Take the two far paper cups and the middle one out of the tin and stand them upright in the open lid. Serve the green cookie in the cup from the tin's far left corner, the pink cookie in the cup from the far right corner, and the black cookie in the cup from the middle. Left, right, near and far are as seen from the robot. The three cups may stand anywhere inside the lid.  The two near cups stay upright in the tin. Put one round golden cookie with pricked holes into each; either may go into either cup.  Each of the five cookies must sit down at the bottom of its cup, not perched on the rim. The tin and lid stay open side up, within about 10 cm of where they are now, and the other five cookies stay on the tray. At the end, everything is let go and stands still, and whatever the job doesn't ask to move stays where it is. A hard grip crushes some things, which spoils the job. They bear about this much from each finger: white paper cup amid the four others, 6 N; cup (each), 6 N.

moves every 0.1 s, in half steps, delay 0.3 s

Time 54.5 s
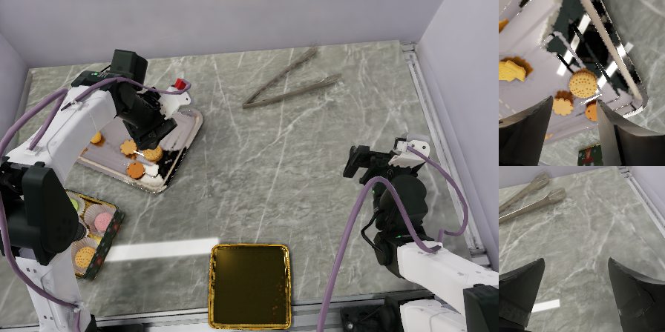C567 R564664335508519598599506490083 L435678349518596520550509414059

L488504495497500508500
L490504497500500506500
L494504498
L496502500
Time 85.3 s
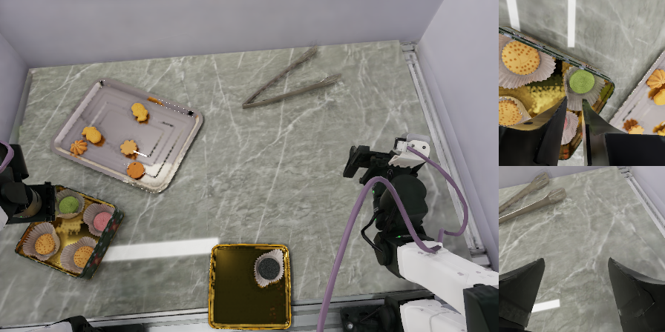C567 R564664335508519598599506490083 L383678304457590512490482598022

L502522500492502497500
L502522498492502497500
L502522498492502497500
L500522500492502497500
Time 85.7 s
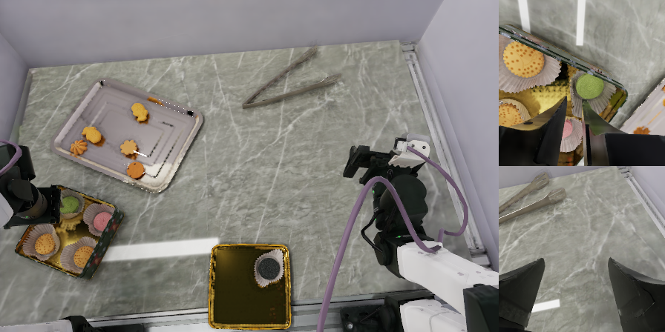C567 R564664335508519598599506490083 L384682303459591506490488599022

L500522502492502497500
L500524504492502497500
L500522506492502497500
L497514508
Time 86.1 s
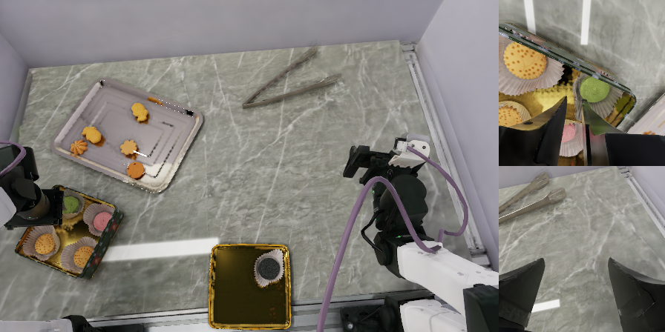C567 R564664335508519598599506490083 L384685302460592503489492599022

L497508508
L500504506
L500502506
L500502504
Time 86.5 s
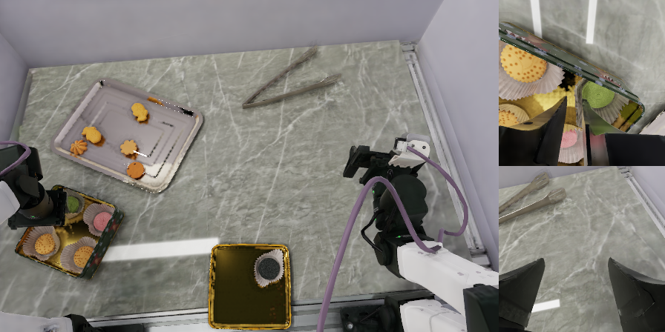C567 R564664335508519598599506490083 L384687302461592500489495599022

L500502504
hold
hold
hold
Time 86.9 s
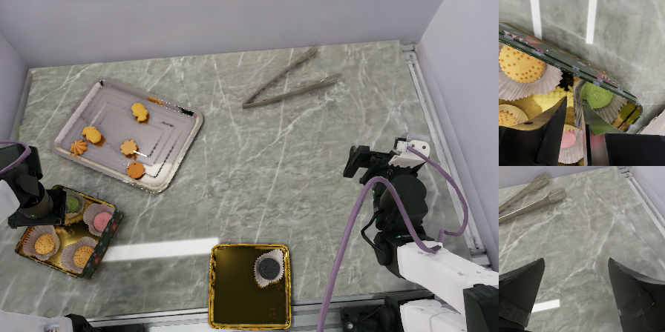C567 R564664335508519598599506490083 L384688303461592500489495599022

hold
hold
L500500502500500500484
L500500502500500500484
L500500502500500500490
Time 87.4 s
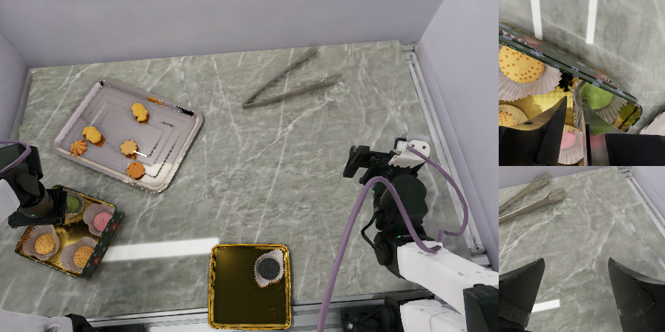C567 R564664335508519598599506490083 L384688303462592500489496599022

hold
hold
hold
L503492488504500500500
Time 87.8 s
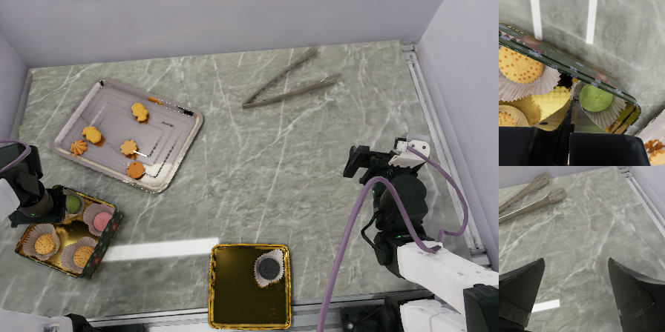C567 R564664335508519598599506490083 L384688303461592500490495599003

L508482476508500503500
L510468471514500505500
L514456465518500505500
L516430473529502510500
L517412479537504513500
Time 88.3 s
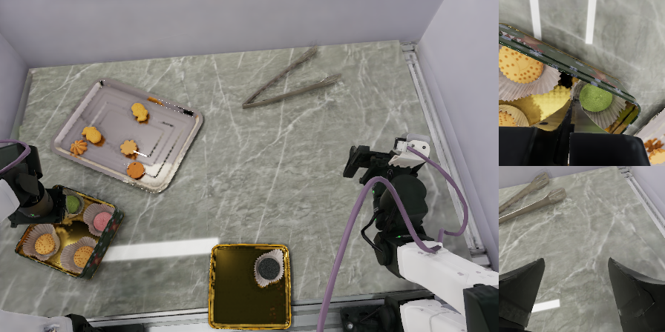C567 R564664335508519598599506490083 L384685302460592504490491599003

L562414470531522510500
L603426465524538506500
L650458450504558500500
L669484437490564499500
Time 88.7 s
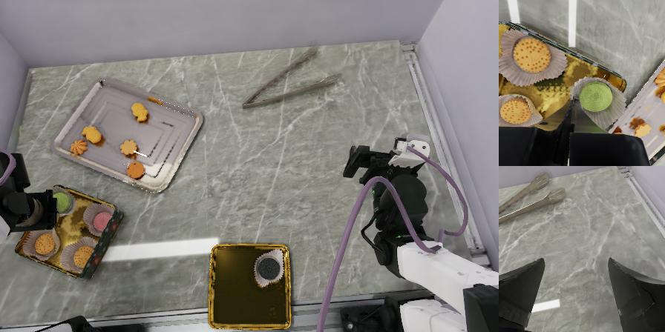C567 R564664335508519598599506490083 L385671301454586521492473596003

L671500427482566499500
L667506425480564501500
L659512427482560501500
L657510432486556501500
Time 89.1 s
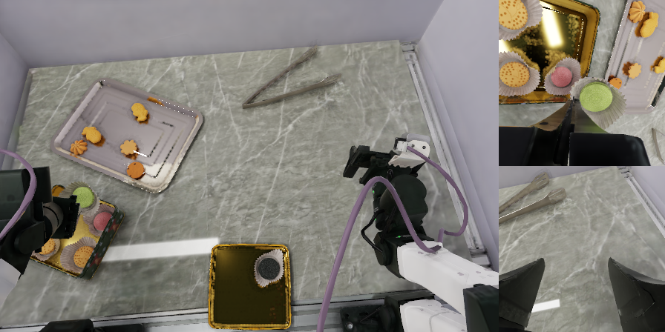C567 R564664335508519598599506490083 L416662296467584543533468589003

L656512444492554501500
L657514454494554500500
L657524458496552500500
L659530465498552498500
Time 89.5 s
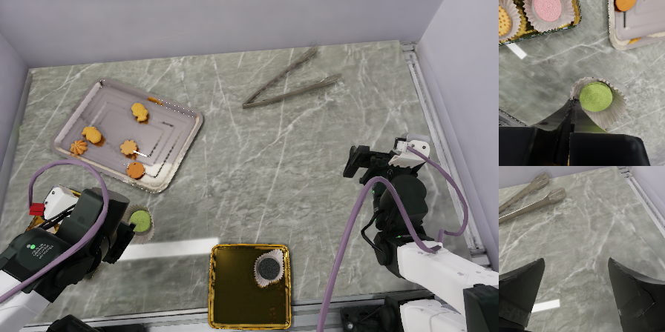C567 R564664335508519598599506490083 L440664287482587545562474574003

L652532474500548494500
L642532479501544490500
L613524488501534488500
L593516488501530488500
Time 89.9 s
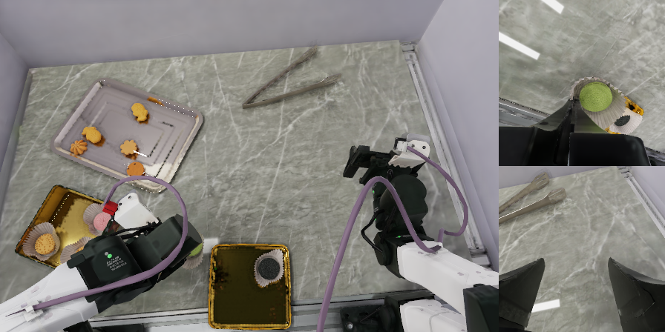C567 R564664335508519598599506490083 L467670278494589545585481549003

L561504492499520490500
L538498495499512490500
L522494495499506492500
L514496495498504494500
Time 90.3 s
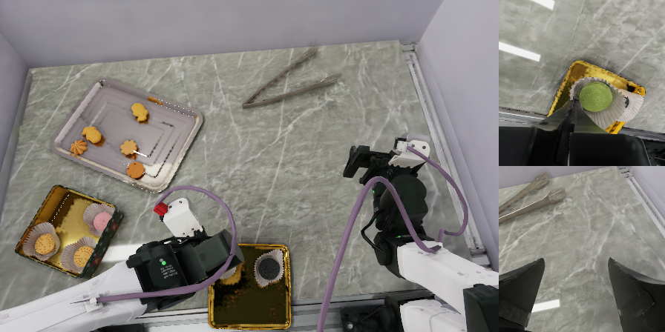C567 R564664335508519598599506490083 L478674277501589546590480537003

L513496493496504494500
L513496493496504494500
L510496495498504494500
L508496497
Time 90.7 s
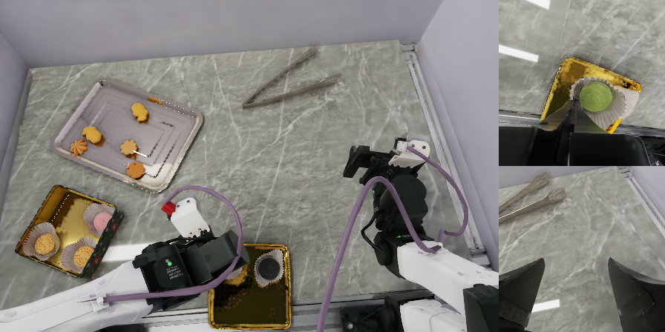C567 R564664335508519598599506490083 L479674277503589546591478536003

L506496496
hold
hold
hold
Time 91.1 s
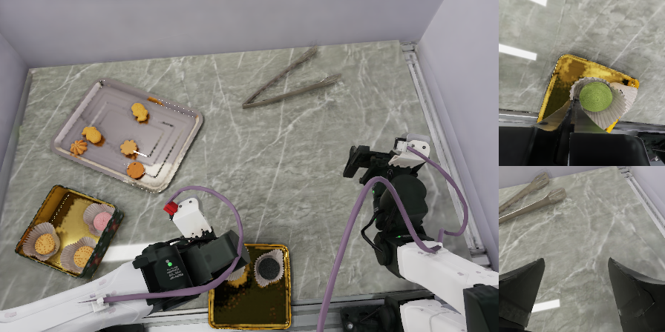C567 R564664335508519598599506490083 L481674277505589545591477535003

hold
hold
hold
hold
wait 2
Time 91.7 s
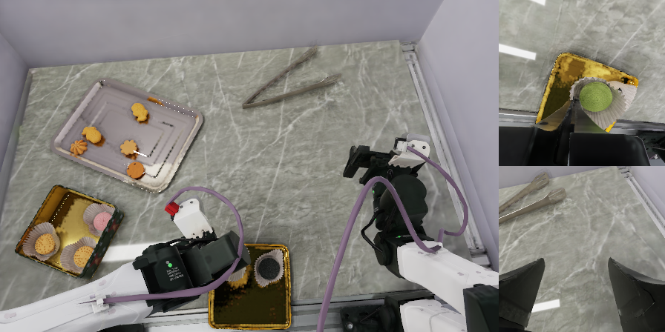C567 R564664335508519598599506490083 L481673277506589545591476534003

L496502502
L498502500
L496514500498498506500
L494524498495498510500
L492538497493500514500
L488552495491500519500
L486558493489500521500
L486556493489500521500
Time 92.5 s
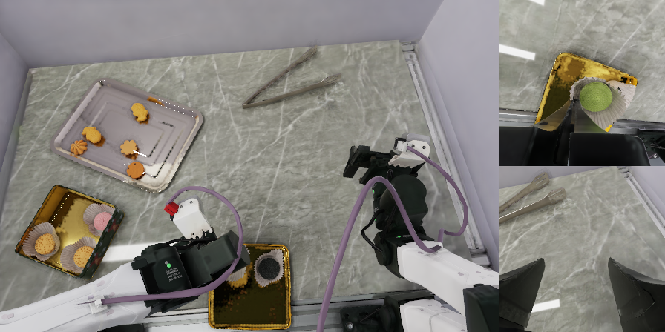C567 R564664335508519598599506490083 L481674277505589545591477534003

L486548495491498517500
L488540495493498516500
L490532495493498512500
L492530497493500512500
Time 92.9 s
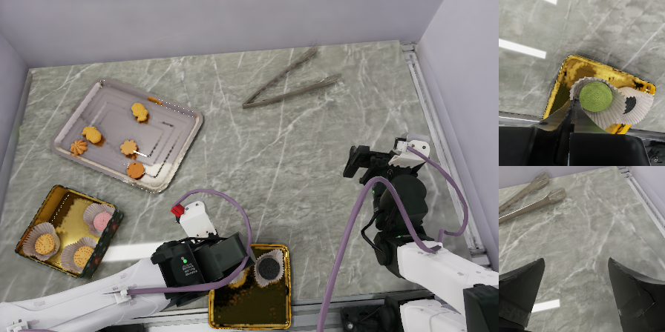C567 R564664335508519598599506490083 L479681276497591541593488535003

L494526498495500510500
L494524498495500510500
L496518500495498508500
L496516500496500506500
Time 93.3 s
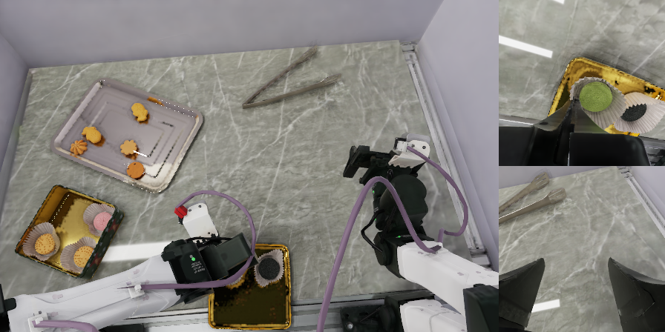C567 R564664335508519598599506490083 L479684275494592539593491535003

L498514500498500506500
L498512500498500506500
L498512498498500506500
L498512500498498506500
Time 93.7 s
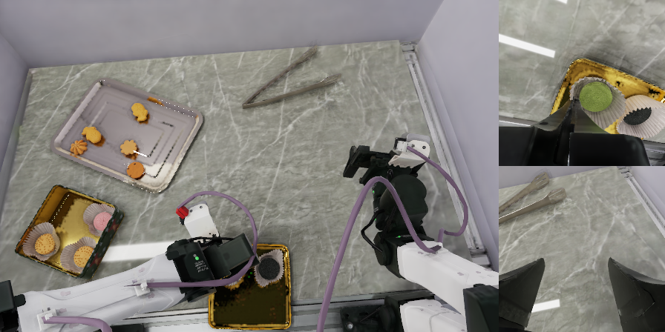C567 R564664335508519598599506490083 L479685275493592539593492535003

L496510500
L498504500
hold
hold
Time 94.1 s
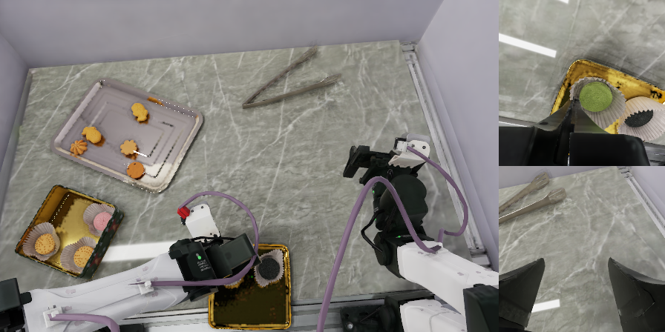C567 R564664335508519598599506490083 L479687275491592538593494536003

hold
hold
hold
hold
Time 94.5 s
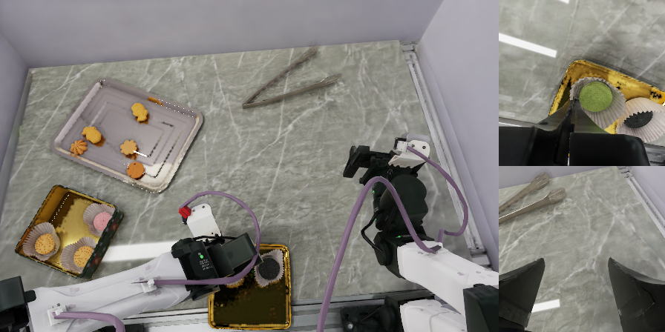C567 R564664335508519598599506490083 L479686276492592538593494536003

hold
hold
hold
L498500500500502502519
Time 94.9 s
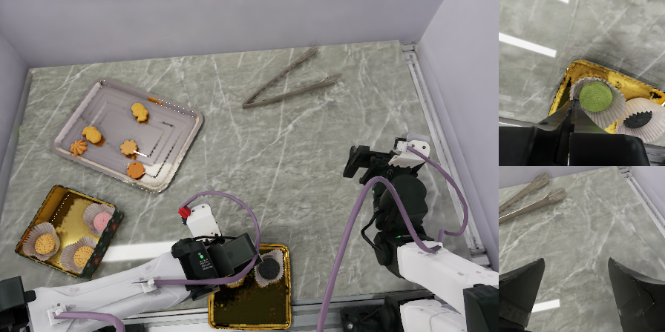C567 R564664335508519598599506490083 L479686275491592538593494536003

L498500500500502500519
L494480498505502492514
L492458497509502485500
L484416499516500469500
L472384500523500455500
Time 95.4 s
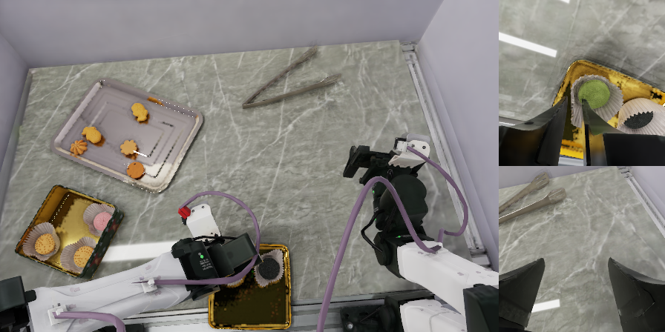C567 R564664335508519598599506490083 L479686276492592538593493536022

L427394515523494461500
L388422531518492473500
L349474546506488494500
L335510545499492508500
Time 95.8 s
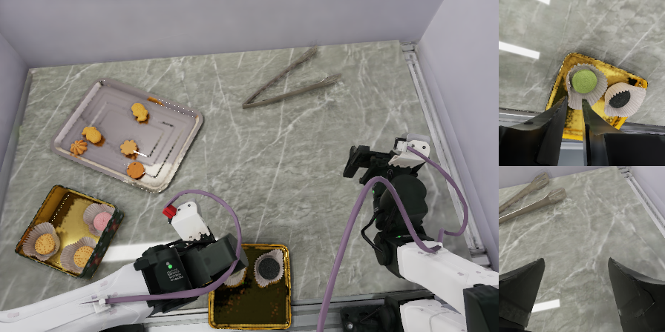C567 R564664335508519598599506490083 L477669276510587548589471535022

L335524539493496514500
L339526535493502514500
L345520536495506512500
L351520536495510510500
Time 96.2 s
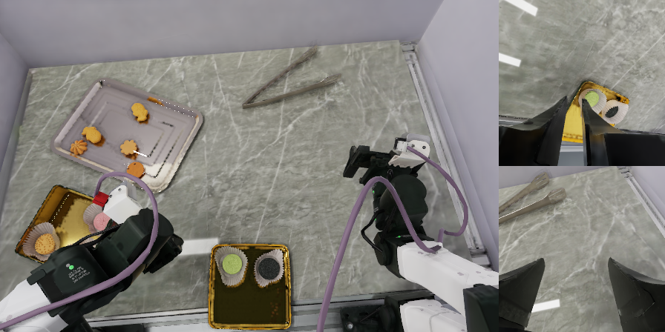C567 R564664335508519598599506490083 L451664287503584554581466548022

L357520540497512508500
L362520551502512506500
L382528554506514506500
L398530559512514505500
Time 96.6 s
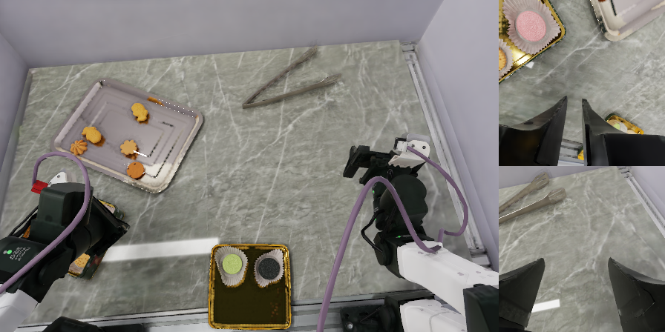C567 R564664335508519598599506490083 L420667293491587548576475560022

L428524559518514505500
L448522555520514505500
L473510544520512503500
L490504533518512503500
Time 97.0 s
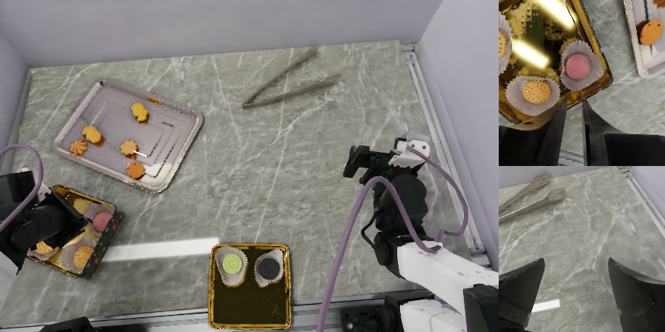C567 R564664335508519598599506490083 L403673297487589543575480563022

L499502522514510501500
L503502514510508499500
L503504510508508499500
L503506508508506497500
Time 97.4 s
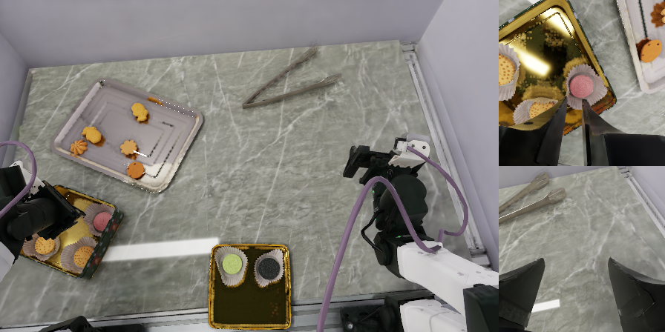C567 R564664335508519598599506490083 L400674301486587547577479561022

L504506506506506498500
L502506502
L502500504
L500498504
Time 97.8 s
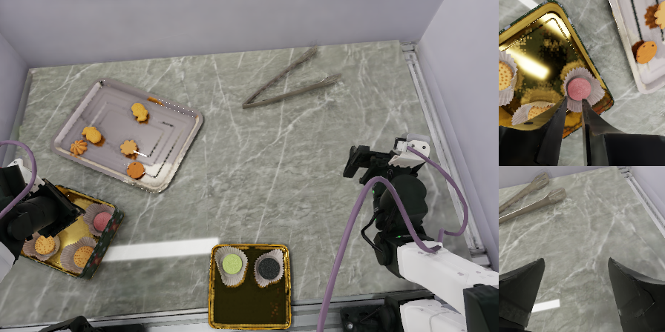C567 R564664335508519598599506490083 L400674302488586550578477559022

hold
hold
hold
hold
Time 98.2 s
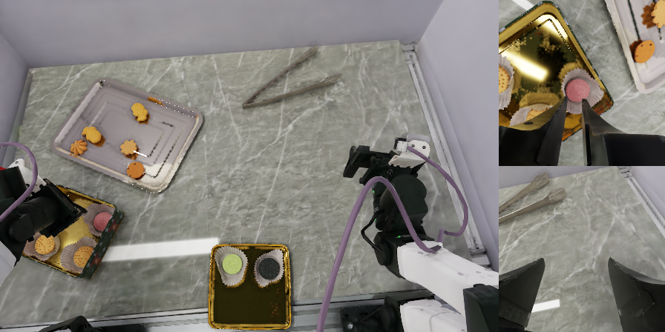C567 R564664335508519598599506490083 L400674302489585551579476557022

L500514494494498498500
L499526490488498495500
L501538488484498493500
L501546484480498493500
L505538486484498495500
L505530488486500495500
L503522492490500497500
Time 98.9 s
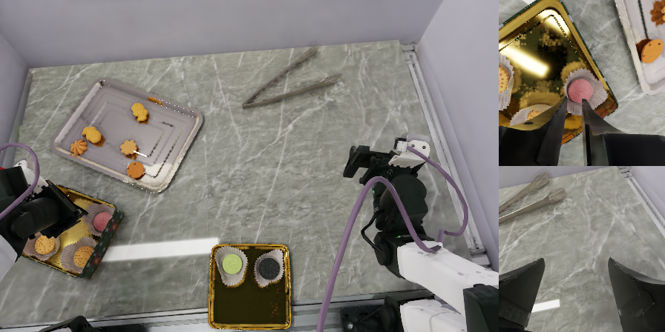C567 R564664335508519598599506490083 L400679301491589545578478559022

L503520492490500497500
L503520492490500497500
L503520492490500497500
L502520494490500497500
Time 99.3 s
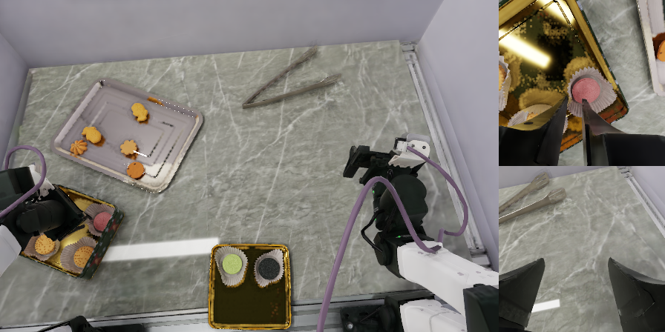C567 R564664335508519598599506490083 L401683299493592539577480561022

L502520496490498497500
L500520500490500497500
L500520502490500497500
L498510504494500498500
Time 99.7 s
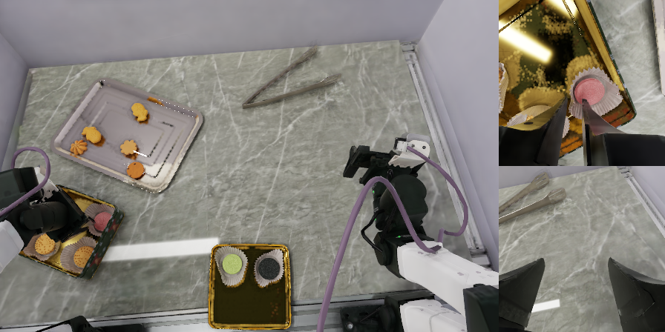C567 R564664335508519598599506490083 L401686298494593535577482561022

L497500508
L497492512
L497492510
L497492510
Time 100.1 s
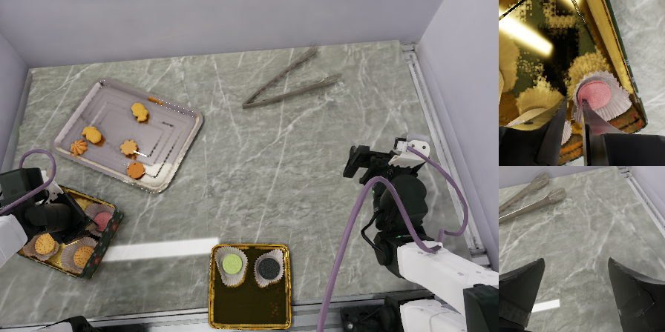C567 R564664335508519598599506490083 L402690297496595531577483562022

L497494510
L497492510
L497494510
L497494508
L500496504
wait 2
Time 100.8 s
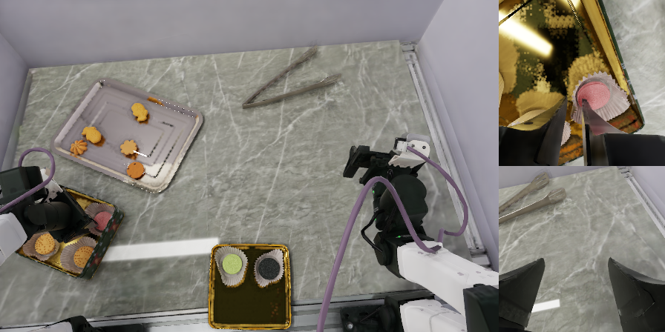C567 R564664335508519598599506490083 L401689299496595532577483562022

hold
L500500498498500500485
L500500498498498500485
L500500498498498500489
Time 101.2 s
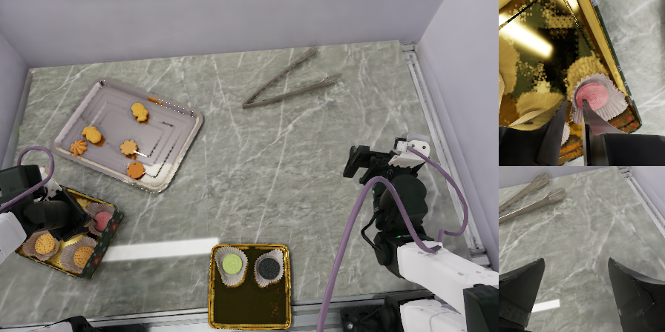C567 R564664335508519598599506490083 L401689299495595532577483562022

hold
hold
hold
L496488494506496502500
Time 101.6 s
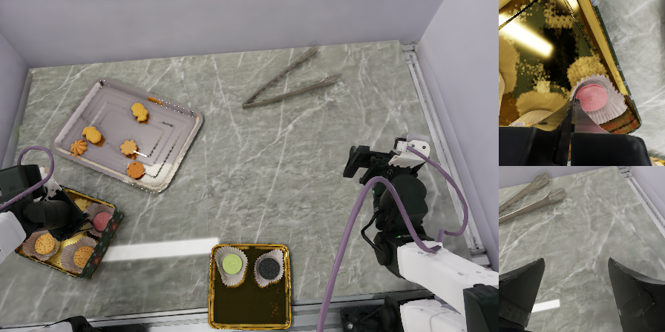C567 R564664335508519598599506490083 L401689299496595531577483562004

L493476489512494505500
L493456487512494505500
L491442485512496505500
L495428482502498500500
L499412488494500498500
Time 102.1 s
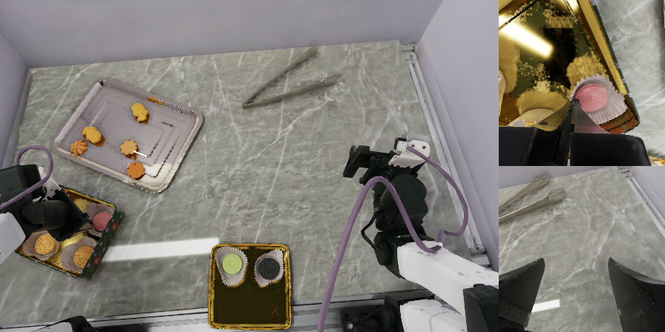C567 R564664335508519598599506490083 L400684299494593536576481562004

L511388493494508498500
L527380486492514497500
L571400459492532495500
L610420437490546493500
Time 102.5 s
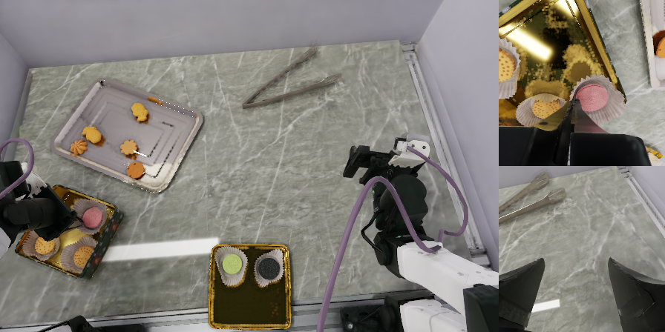C567 R564664335508519598599506490083 L399671300493593536576481563004

L646458420494562494500
L660480415496568494500
L664496419502570494500
L662514415500568494500
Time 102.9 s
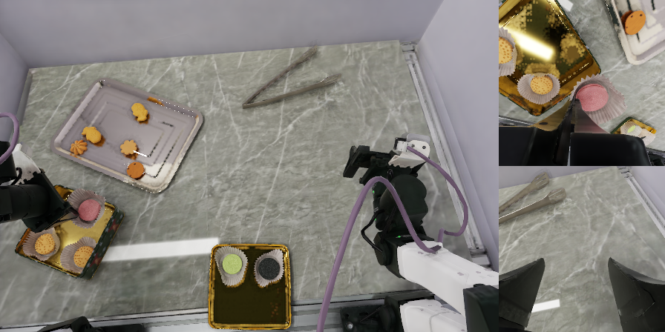C567 R564664335508519598599506490083 L415658295502593537588481543004

L658524416498564494500
L653522424500560496500
L653520432504558496500
L652518442508556495500
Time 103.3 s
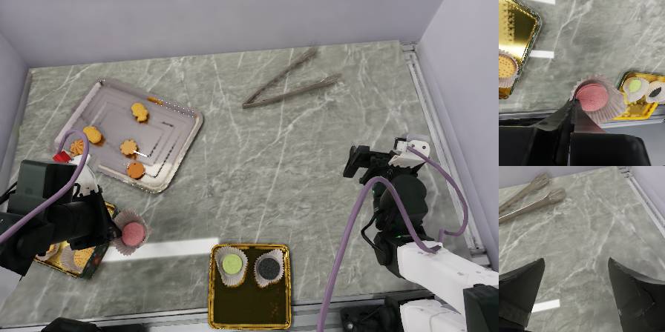C567 R564664335508519598599506490083 L443656282520592534597478502004

L654518450510556495500
L657514456513556493500
L663514461517558489500
L669514467519562483500
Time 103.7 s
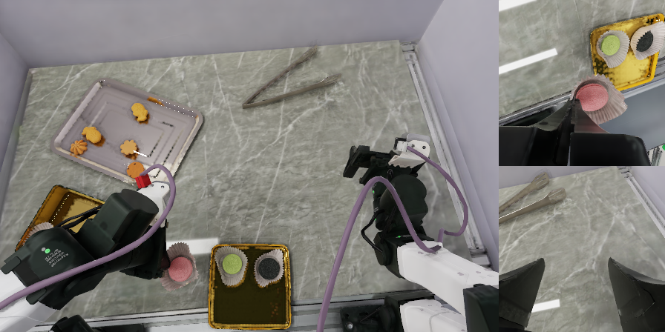C567 R564664335508519598599506490083 L464659271530592524593477470004

L646534476519560483500
L623552484517560483500
L591552494515550483500
L568546497513542483500
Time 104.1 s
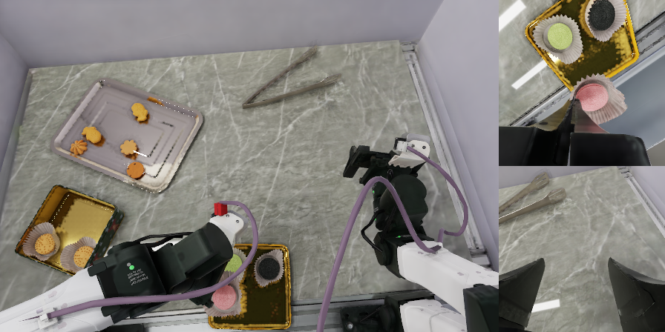C567 R564664335508519598599506490083 L486664262537592515578478442004

L544526497509530485500
L526516496507520488500
L510512495503512492500
L504514494502508496500
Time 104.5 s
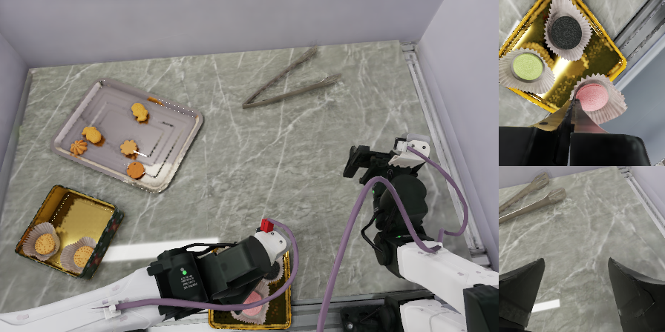C567 R564664335508519598599506490083 L497671261544589512564479426004

L501514492500508496500
L499516492500506498500
L497514492
L500506496
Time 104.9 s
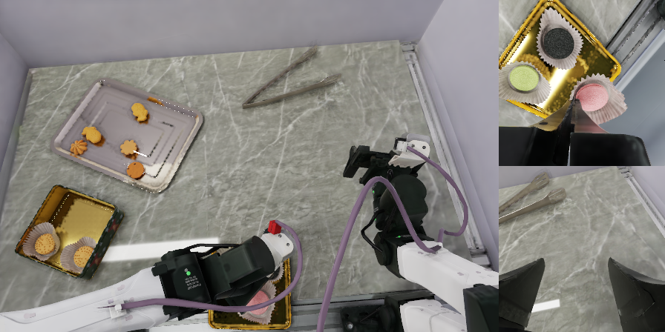C567 R564664335508519598599506490083 L498671262546588512562478424004

hold
hold
hold
hold
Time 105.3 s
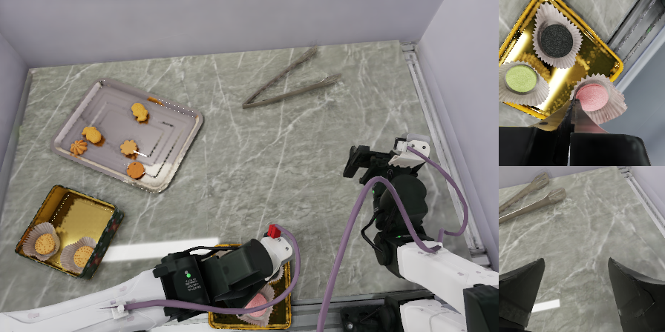C567 R564664335508519598599506490083 L498673261547588511560478423004

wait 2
L492512497498500504500
L486522495497500508500
L482540493495500514500
L482550493493500518500
L482554495493500520500
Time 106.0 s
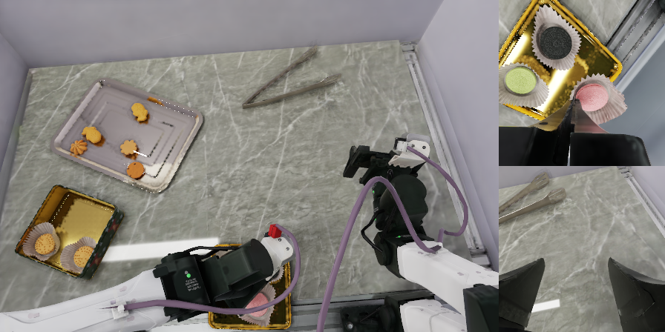C567 R564664335508519598599506490083 L498674260547588511560478423004

L484552495493500520500
L486542495495500516500
L488536495495500514500
L490526497495500510500
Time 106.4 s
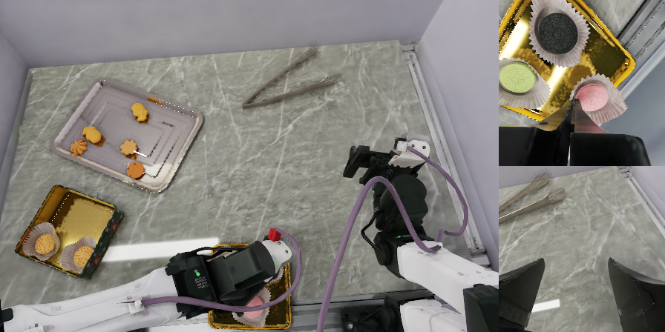C567 R564664335508519598599506490083 L495681259539592508561480424004

L492522497497500508500
L494518500497500508500
L496516500498500506500
L496514500498500506500
